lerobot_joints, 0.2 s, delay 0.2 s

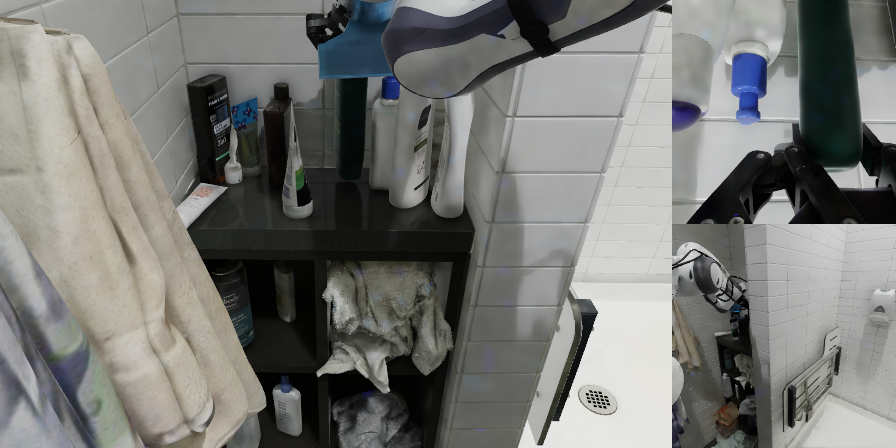R joints 23 45 -2 -67 -49 151 67, 866 289 212, 78 -12 -62, 16 99 1, 43. Camera 137 488 397, 82 -19 -54, -23 -97 0
{"j1.pos": 22.7, "j2.pos": 44.9, "j3.pos": -2.2, "j4.pos": -66.8, "j5.pos": -49.4, "j6.pos": 150.5, "j7.pos": 66.6, "grip.pos": 49}

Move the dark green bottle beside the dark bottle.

{"j1.pos": 22.6, "j2.pos": 44.4, "j3.pos": -1.6, "j4.pos": -67.2, "j5.pos": -49.1, "j6.pos": 149.7, "j7.pos": 65.7, "grip.pos": 4}
